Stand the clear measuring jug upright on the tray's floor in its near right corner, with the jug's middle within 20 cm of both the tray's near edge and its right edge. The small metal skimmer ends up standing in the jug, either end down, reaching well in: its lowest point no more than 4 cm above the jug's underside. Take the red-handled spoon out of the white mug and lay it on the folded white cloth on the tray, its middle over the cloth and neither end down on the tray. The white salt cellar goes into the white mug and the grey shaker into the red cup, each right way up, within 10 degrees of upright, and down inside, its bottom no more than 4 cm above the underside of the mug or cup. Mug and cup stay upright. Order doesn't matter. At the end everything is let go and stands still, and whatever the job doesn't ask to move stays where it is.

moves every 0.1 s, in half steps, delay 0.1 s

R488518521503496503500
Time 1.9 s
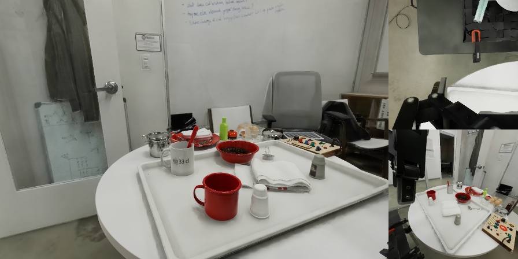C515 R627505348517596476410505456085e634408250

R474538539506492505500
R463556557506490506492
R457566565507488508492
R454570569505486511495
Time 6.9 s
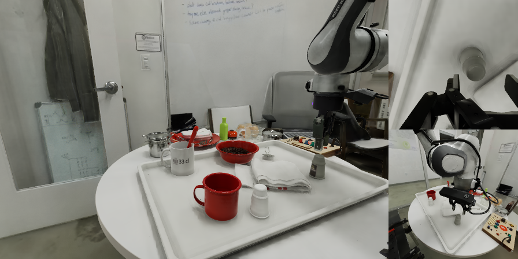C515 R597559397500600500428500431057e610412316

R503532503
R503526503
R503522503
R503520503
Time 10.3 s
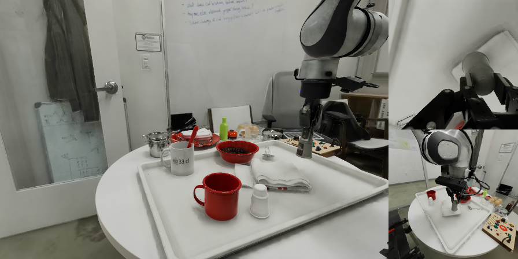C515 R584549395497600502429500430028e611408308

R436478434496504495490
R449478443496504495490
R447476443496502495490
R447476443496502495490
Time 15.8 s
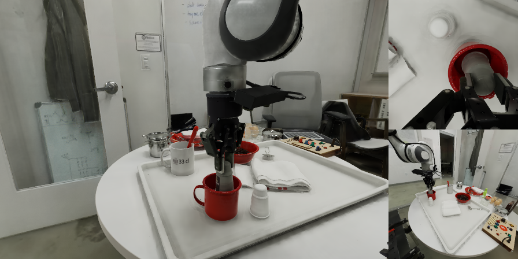C515 R516553355502600499428501431028e589413305

R481548512504500505490
R483540512504500505490
R484532509504502505490
R486528509502502506490
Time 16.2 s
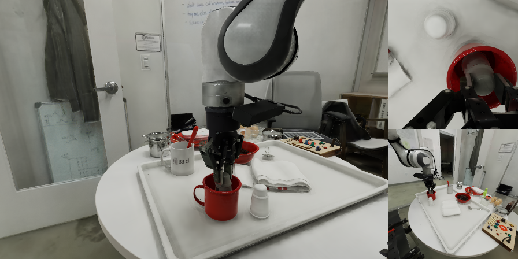C515 R515561356503600499428501431028e585417308

R489526505502502506490
R491528505504502505490
R491528505504502505490
R493526504504502505490
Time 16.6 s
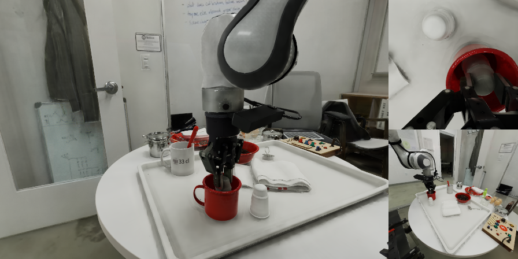C515 R515564356503600499428501431028e584418310

R493522504502500506490
R491516505502500506490
R491512505502500508490
R491510505504500507490
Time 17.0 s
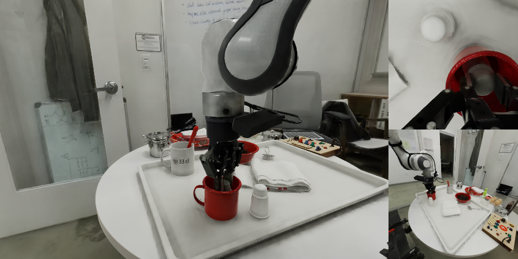C515 R515565355503600499428501431028e583419310

R491510505502500508490
R493510504502500506490
R496510501
R498508501
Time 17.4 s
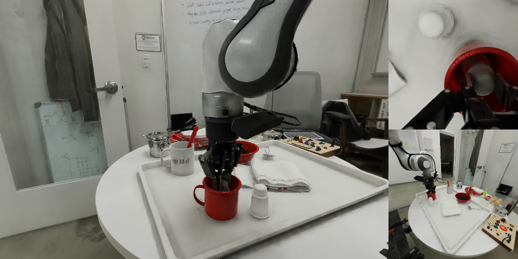C515 R514566356501600500428501431028e583419310

R500504500501500502514
R502502499501500502511
R502498499500500500511
hold
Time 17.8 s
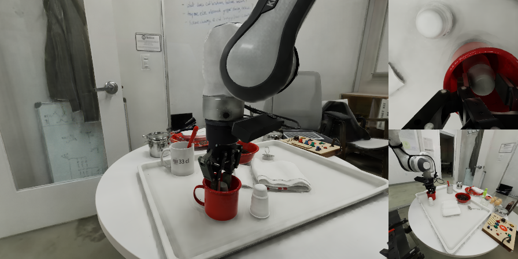C515 R514567356500600500428500431037e582420311

hold
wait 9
R503478497
R505458496
R509438495
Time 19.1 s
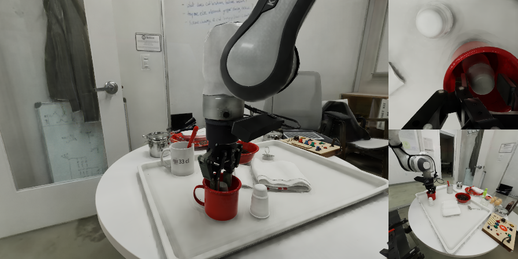C515 R514566356500600500428500431039e583419310

R512424492
R502408520497498497500
R492398549494496495500
R477394580492494494500
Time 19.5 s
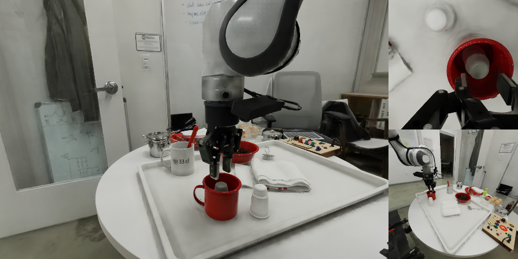C515 R514558357500600501428501431039e587416307

R464396599489494493500
R451404607487494493500
R444412609485494492500
R437428614483492493505
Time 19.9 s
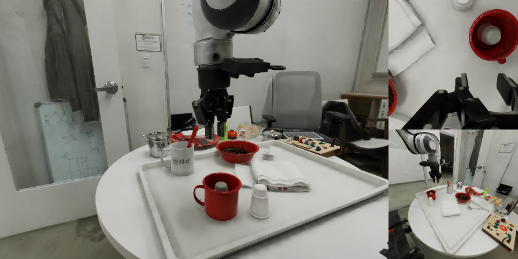C515 R512537372505600500430503428039e590414308

R430440620483492493505
R429470614483492493500
R432494605486494494500
R437514588486494496500
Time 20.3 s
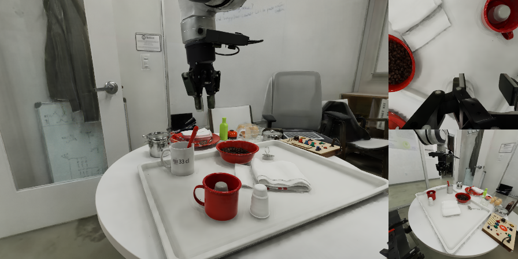C515 R507524386509599496433503426044e587419314

R446524575488494495500
R455526552491496497500
R461528543493496498500
R467530535493496498500
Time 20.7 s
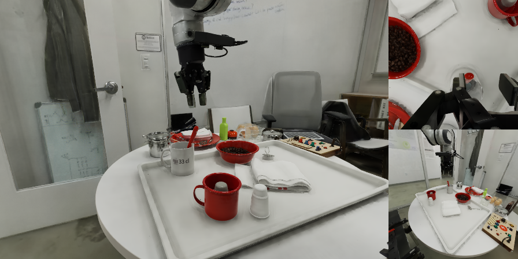C515 R501523398512599492434502424044e580430324

R472530532495496497500
R475532529
R477532526
R478530524
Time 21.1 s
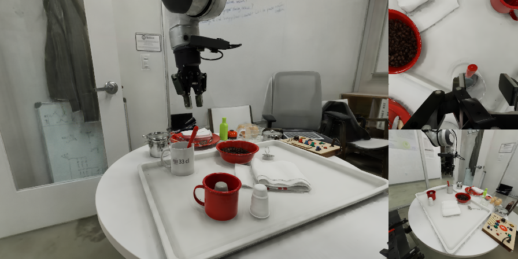C515 R499525402512599490435501424044e577435327

R480530523
R482530522495496497500
R483528520
R486524515
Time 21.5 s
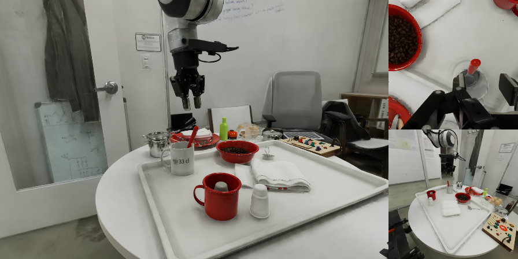C515 R498526404513599490435501424044e575439329

R486524510
R487520506
R489520504
R489518504
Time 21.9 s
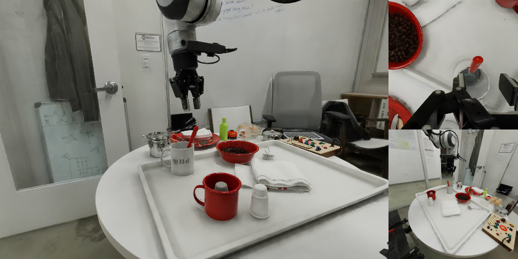C515 R498527405513599489435500424044e574442330

R490518501
R490514501
R491508499
R495500497
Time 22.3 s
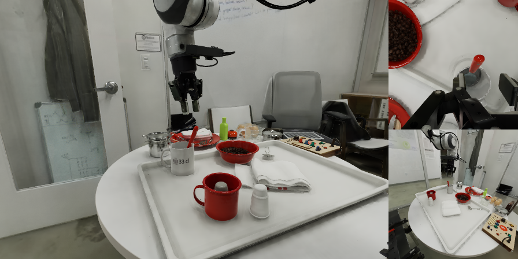C515 R497529406514598489436500423044e573444331

R497496499
R501494497
R501496497
R503498497
